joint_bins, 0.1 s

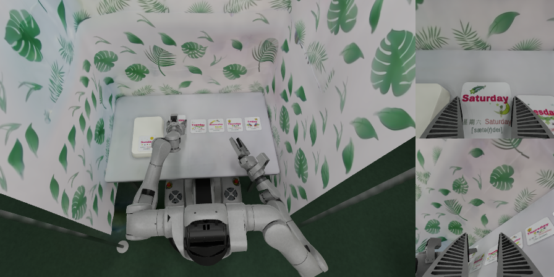R joints -133 -37 5 -127 73 7 14, 462 -182 166, 91 42 0, 30 -65 -70, 56. L joints 70 12 16 -111 -55 66 52, 657 141 66, 75 1 -66, 1 -100 0, 93. Camera -145 5 1351, 47 -3 -88, -5 -100 1

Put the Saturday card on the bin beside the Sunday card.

128 128 128 128 128 128 128 122 133 139 120 123 127 126 119 184
